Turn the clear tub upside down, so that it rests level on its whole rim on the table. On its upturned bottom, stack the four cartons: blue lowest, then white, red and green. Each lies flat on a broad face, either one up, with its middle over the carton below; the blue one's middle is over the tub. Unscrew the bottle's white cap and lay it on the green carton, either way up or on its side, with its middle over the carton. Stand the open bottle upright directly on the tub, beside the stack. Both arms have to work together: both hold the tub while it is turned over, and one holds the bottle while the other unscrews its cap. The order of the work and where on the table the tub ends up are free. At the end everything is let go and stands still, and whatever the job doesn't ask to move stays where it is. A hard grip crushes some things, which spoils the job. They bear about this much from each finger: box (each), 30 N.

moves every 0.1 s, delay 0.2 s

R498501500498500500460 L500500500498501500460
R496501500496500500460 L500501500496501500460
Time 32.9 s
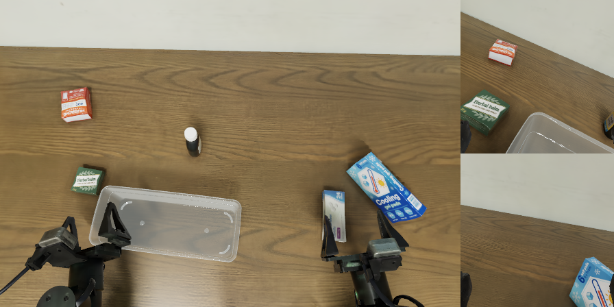C570 R559645273489506599598486512095 L434652275481516597592467523094

R492502500492501501472 L500501501491503500472
R489497499490503501490 L500497502489505501490
R487491499487506501495 L501491503486507501495
R489489500485509502500 L504491504484510501500
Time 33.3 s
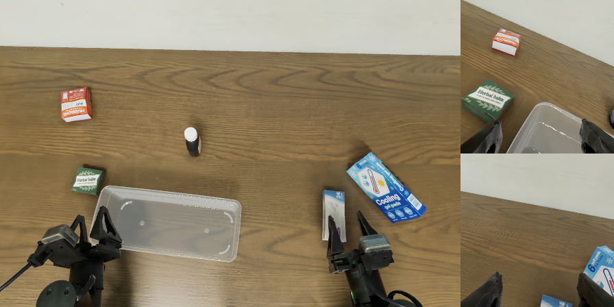C570 R556650273486516598598487517049 L433655275481524595591469526049

R491490502483512503500 L505491505482512501500
R491491503482514504500 L505491505482513502500
R489490504482514505500 L505490506482513502500
R487489504483514505500 L505489507482513502500
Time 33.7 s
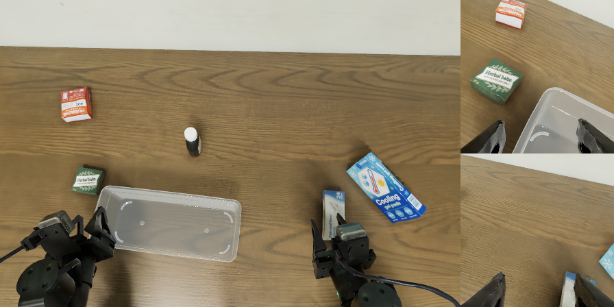C570 R548653271485540590597488521047 L432657275486547587592474528046

R484489504484513506500 L503489508482513502500
R481489504484512507500 L502490508483512502500
R478490505483511508500 L501490508483512503500
R475490505483511508500 L500491508483512503500
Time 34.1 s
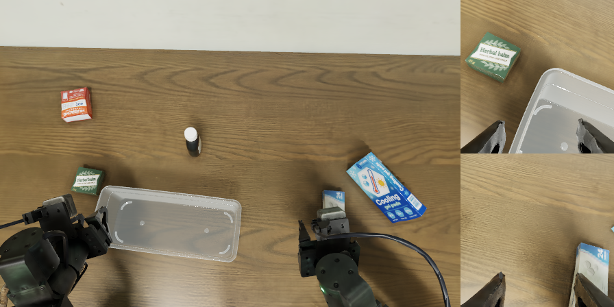C570 R543655270492561579598491517047 L433658274494566575595480525046

R472493504482509508500 L498490509483512503500
R469493503482508509500 L498491509483511502500
R467495502481507509500 L498492509483511502500
R466496501480507509500 L497492509483511502500
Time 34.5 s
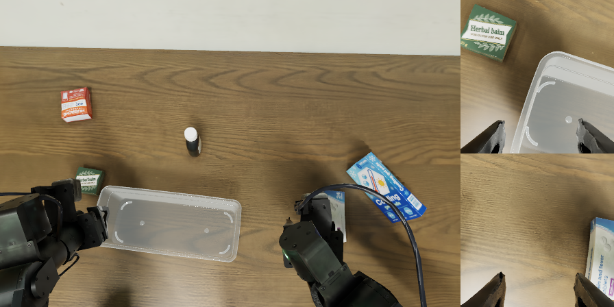C570 R536657270500582558599494509047 L433659274502586551598487518046

R465497500479506509500 L496493509483511503500
R465497500479506508500 L495494509482511503500
R465498500479506508500 L496495509482511503500
R465499500479506507500 L497496510482511503500
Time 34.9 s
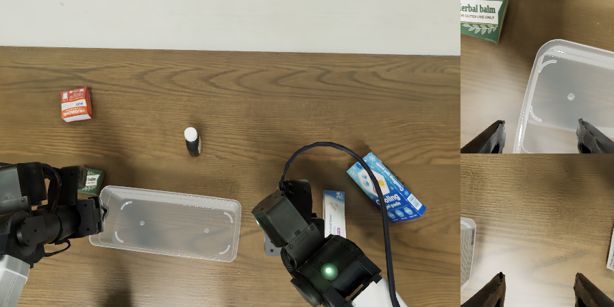C570 R528658269500594535600498504047 L433659274507596527599490512046

R465500500478506507500 L496497509482511503500
R466500500479506507500 L496498509482511503500
R474498501486505507500 L496498508489509503500
R478498501487505506500 L497498508490508503500
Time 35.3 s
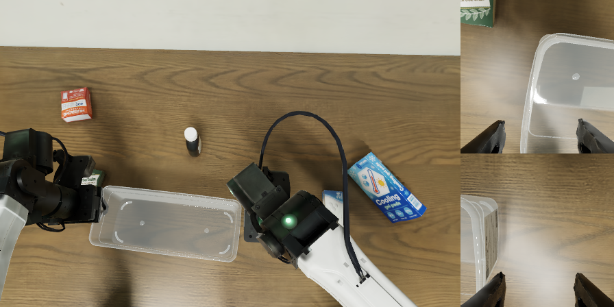C570 R520659268499599513600501500047 L432659275508600505599492506046

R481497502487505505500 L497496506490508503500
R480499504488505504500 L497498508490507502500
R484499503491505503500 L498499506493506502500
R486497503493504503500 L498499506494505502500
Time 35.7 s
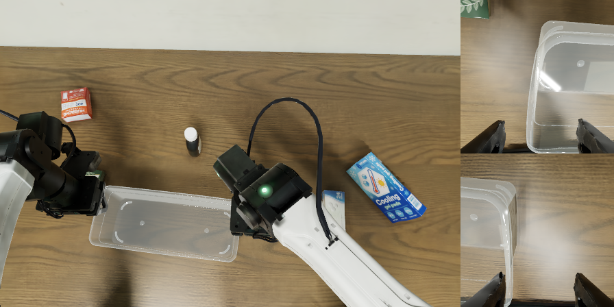C570 R513659267496600495600504497047 L432659276507599488600493500046

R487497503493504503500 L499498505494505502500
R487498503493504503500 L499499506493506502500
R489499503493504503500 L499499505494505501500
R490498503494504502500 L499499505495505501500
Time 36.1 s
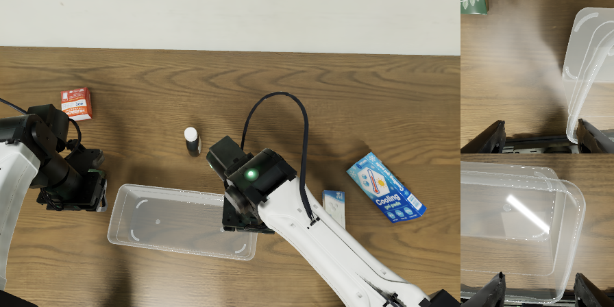C570 R509660267494599484600505495047 L431659276505597478600494497046

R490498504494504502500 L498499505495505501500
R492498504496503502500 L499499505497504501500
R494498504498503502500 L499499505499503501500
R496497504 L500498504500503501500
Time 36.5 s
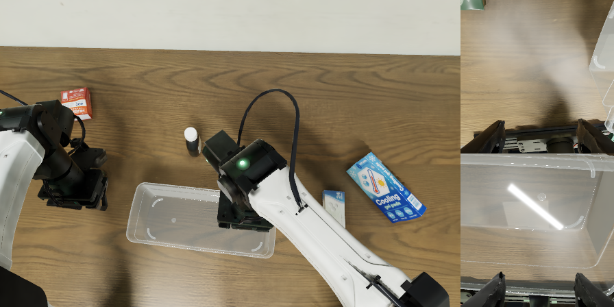C570 R507660267494597478600505493047 L431659276504596472600494495046

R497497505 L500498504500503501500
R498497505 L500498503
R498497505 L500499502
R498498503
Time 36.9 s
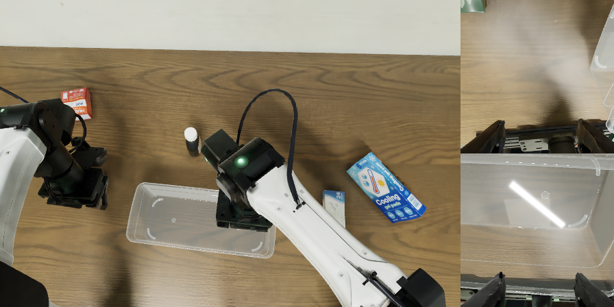C570 R506660267492597476600506492047 L431659277503596471600494493046

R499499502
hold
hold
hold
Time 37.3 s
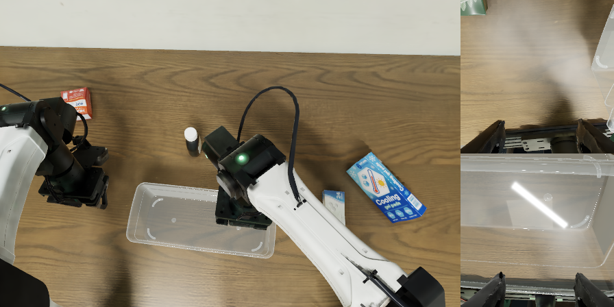C570 R505659268491597476599507491047 L431659277502596471600495492046

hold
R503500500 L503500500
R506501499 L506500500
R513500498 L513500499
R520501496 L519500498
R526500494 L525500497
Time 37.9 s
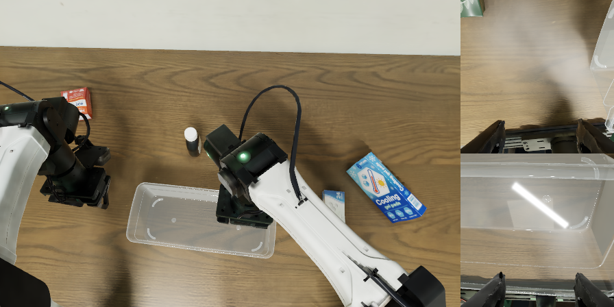C570 R506659268491597476599507489047 L432659278502596471599495491046

R528496494502498501500 L527500496500497500500
R528493494503497502500 L528500494500496500500
R529494494503496502500 L529500493500495499500
R528498495503496501500 L529501493500494499500
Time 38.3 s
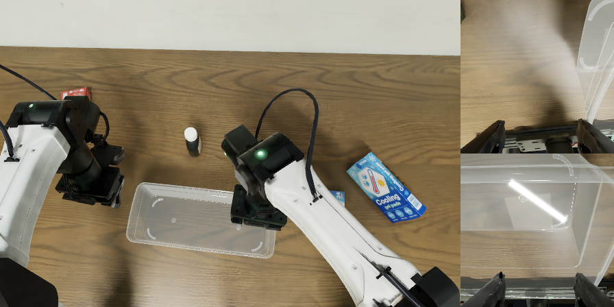C570 R514661267492596473599504486047 L439659278499595470599497486046

R526501497503496501500 L528502494500494498500
R520507500503496501500 L522508496501494498500
R515513504504496501500 L517515499501494498500
R510518503504495500500 L510520499500494499500
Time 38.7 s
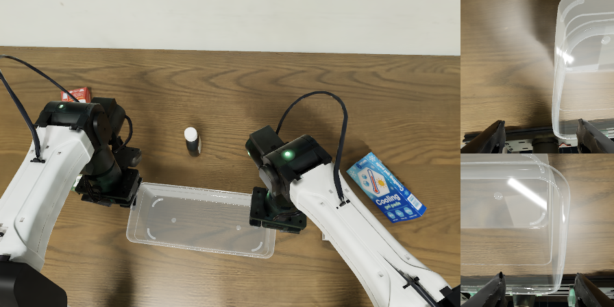C570 R521661266491596472599505485047 L447660277498595469599497486046

R508520502503496499500 L506523497499495499500
R507521500502496499500 L504525495498496499500
R507522498501497498500 L503526494497496499500
R507523497500497498500 L503524494497497498500
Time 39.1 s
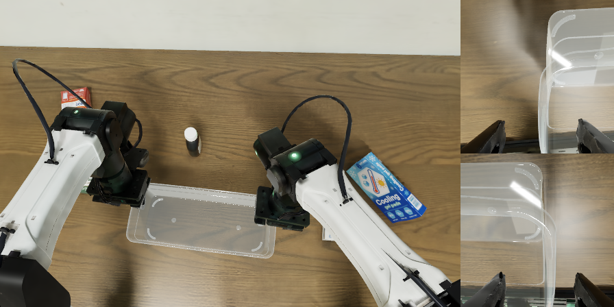C570 R523665268489596475599508486047 L450664279499596472599497487046

R506524497500497498500 L503523494497497498500
R506520496500497498500 L503518493497497498500
R506516496500497497500 L503515493498497498500
R506511496500497498494 L503510494498497499494
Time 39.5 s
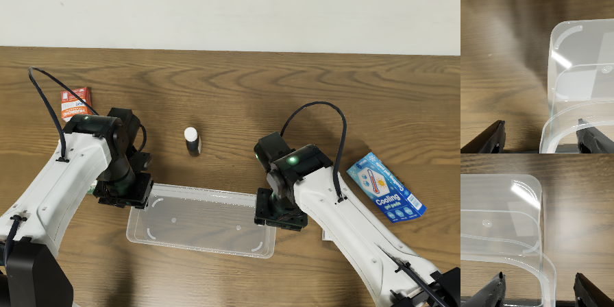C570 R523671269488596476599509486047 L450671279499596471599497488046

R506509497500497498494 L503507494498497499494
R506508496500497498487 L503506494498497499487
R505507497500497498487 L503506495499497499487
R505507497500497498487 L503506495499497499487
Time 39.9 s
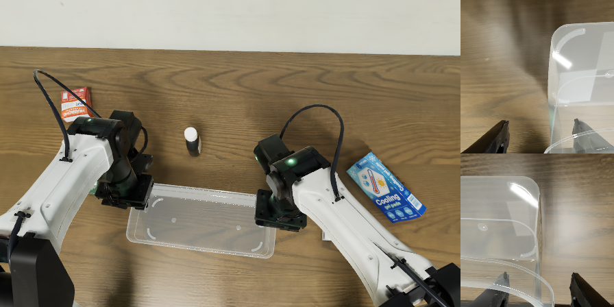C570 R524673269489596476599508487039 L450673278499596471599497488038

R505507497500497498487 L503506494498497499487
R504506498500498498487 L503503496499497498487
R503503499500498499488 L502502498500498499489
R502502499500499499491 L501501499500499499491
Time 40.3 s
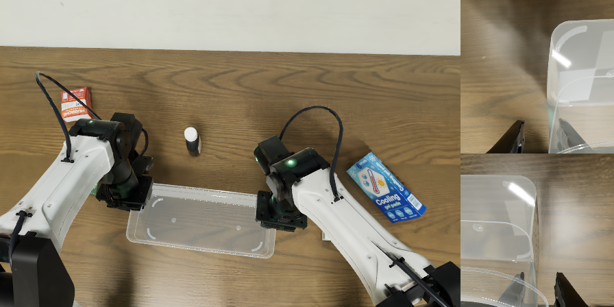C570 R524674268490596475599507488019 L450674277500595470599497489018

R501501500500500500493 L500500499500499499493
R501501499500500499495 L498500500500500501495
R501500499500501499495 L497500500500499501495
R501500499500503499495 L497500501500497502495
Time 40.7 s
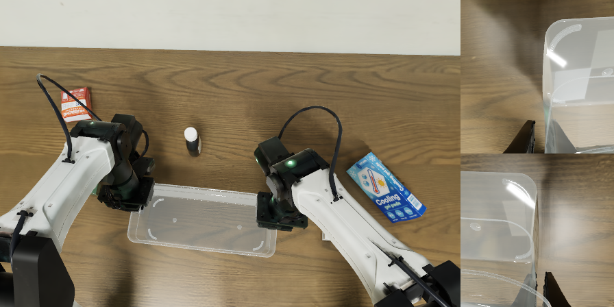C570 R525675268490596475599508491006 L452674277502595469599494489006

R501500499500504498495 L498499500500497502504
R501500499500504498504 L498500500500497502500
R501497499501504498500 L498496501502497502500
R501493500502504498500 L498492501503497502500
R502487502506504498500 L499486502506497501500
R503480505510504498500 L499479504510496501500
R504473509516503498500 L501472506516496501500
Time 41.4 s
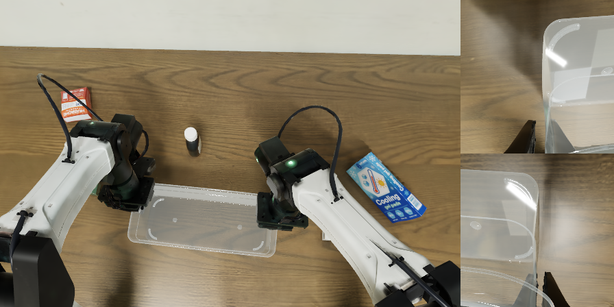C570 R525675268490596476599508493006 L452674277503595470599493488006

R506470512521503497500 L502469507521496500500
R508473511524502497500 L503472506524495500500
R509477510525502497500 L504476506525495500500
R510480509525503497500 L505479505525495500500
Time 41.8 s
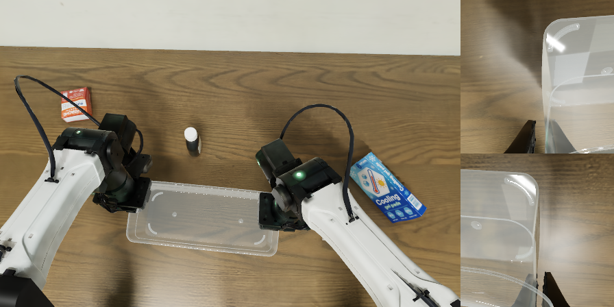C570 R525669270491599491599509495006 L452668278504599485599494488006

R510481510526503497500 L504480505525495500500
R509481510526503497500 L504480505526495499500
R510481510526503497500 L504480505526495499500
R510481510526503497500 L504481505526495499500
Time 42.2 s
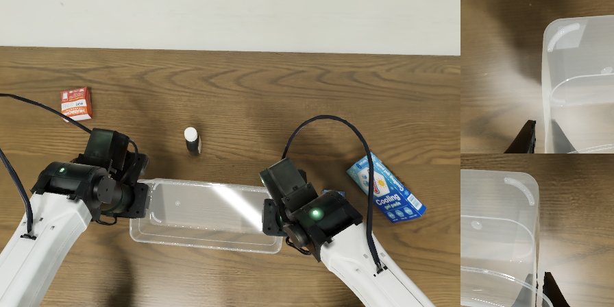C570 R528666273493598518600507498006 L454664280507599512599495488006

R510481510527503498500 L504481505526495499500
R510481511527503498500 L504481506526495499500
R510481512527503498500 L504481506526495499500
R510482513527503498500 L503483507526495498500
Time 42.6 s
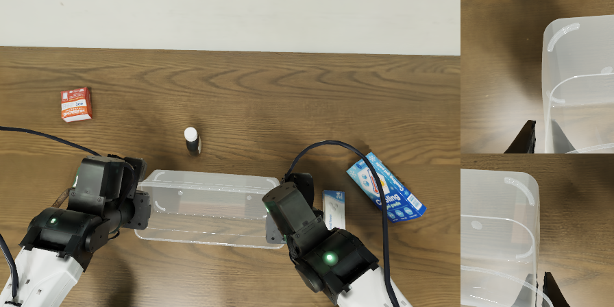C570 R530663275495589545600505501006 L456661281509591540599496488006

R509482512527502498500 L503484507526495498500
R510483512527503498500 L503484507526495498500
R510483512527503499500 L503484508527496498500
R509483512527503499500 L503485508527496498500
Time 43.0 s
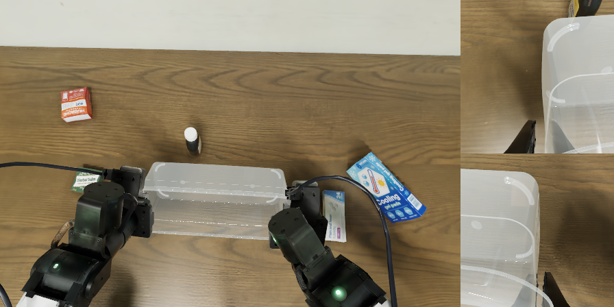C570 R531661279495573568600503503006 L458659283510576564599498488006

R509483511527503499500 L503485508526496497500
R509483511527503499500 L503485507526496497500
R509482511527502499500 L503485507526496497500
R509482511526502499500 L502486507525496497500
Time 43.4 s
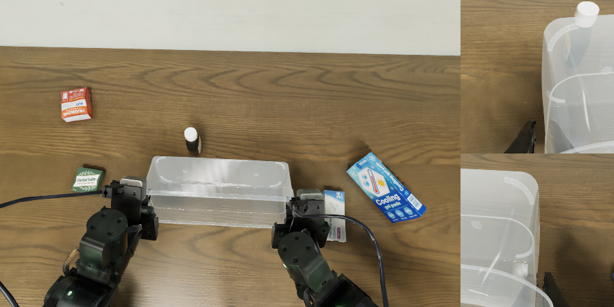C570 R533660283496550586600501505006 L460658286510554584599500488006

R507485511524502498500 L501489506523496497500
R505494509518502498500 L501499506517496497500
R505502508512501498500 L500507505511496497500
R504513506503501499500 L500517503502497498500
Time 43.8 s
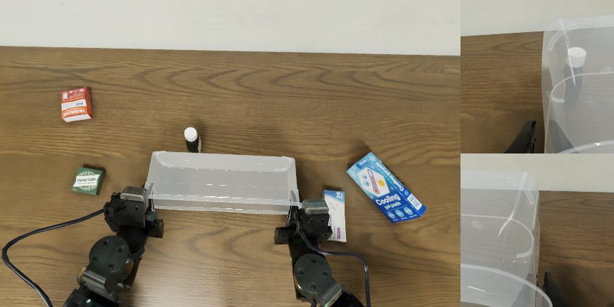C570 R535657286496522598600499505006 L462655289511526596599501488006

R502520505496501499500 L498523501495496498500
R501521504492501500500 L498524500492496498500
R501516504493501502500 L497519501493496498500
R500512505495501502500 L497514502494496498500
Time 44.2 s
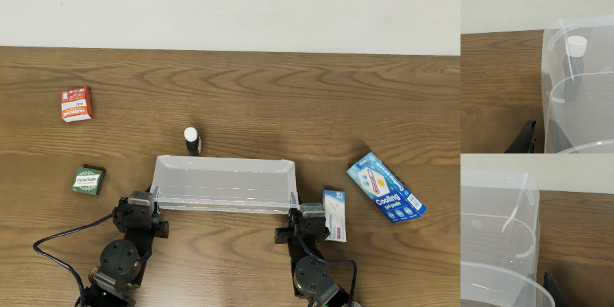C570 R536665286496522598600496505006 L463663289511527596599501489006

R499508506496501502500 L496509502496497499500
R500505506498502502500 L496506503497497499500
R500501507499502502500 L497503504499497498500
R500501508 L498502505499497498500
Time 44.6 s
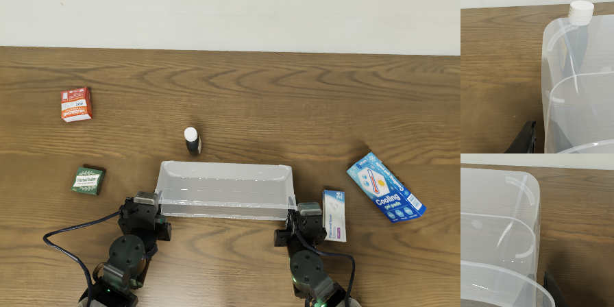C570 R536671285495530595600497506006 L463670288511535593599500489006

R500499508500502502500 L498501505500497498500
R500498508 L498499505501497498500
R500497508 L498500505501497498500
R499500508 L497501505501497498500
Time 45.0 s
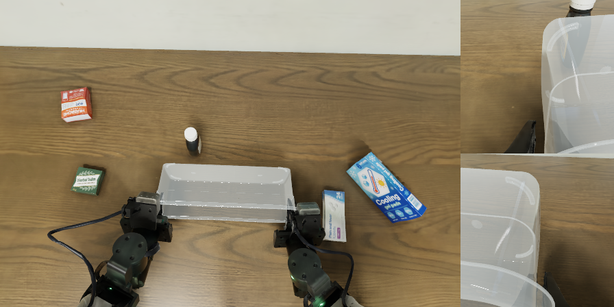C570 R537675285495534594600498506006 L463673287511539592599500489006

R499499507 L497501504500497498500
R499499506 L497501502500497498500
R499498506 L497500502500497498500
R499498506 L497501502499497498500
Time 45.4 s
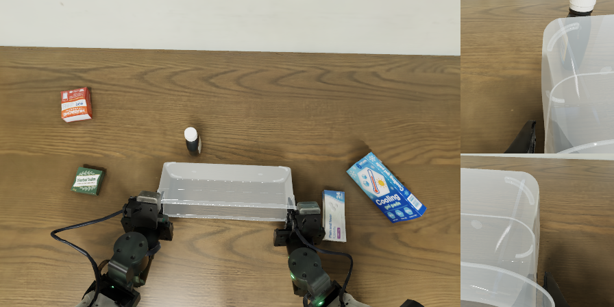C570 R537675286496533594600498505006 L463674288510538592599500489006

R499498506 L497500502499497498500
R498498506 L497500502500497498500
R498498506 L497500502500497498500
R498498505 L497500502499497498500
R499498504 L498500502
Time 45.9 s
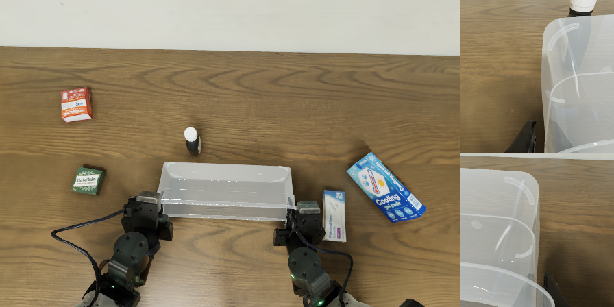C570 R537675286496533594600498505006 L463674288510538592599500489006

R499499502 L498499501
R499499501 L498499501
hold
hold
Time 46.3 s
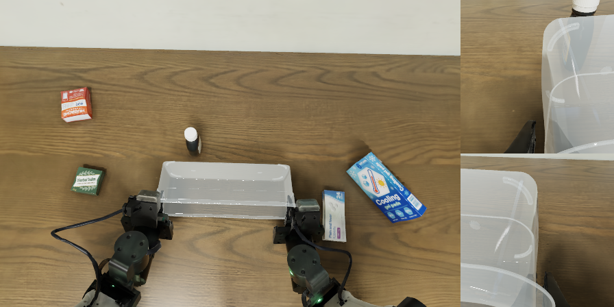C570 R537675287496533594600498505006 L463674289509538592599500490006

hold
R500498500500501501530 L499500500500499499530
R500498500500501501530 L499499500500499499529
R499497500501499499517 L502497501502503504516
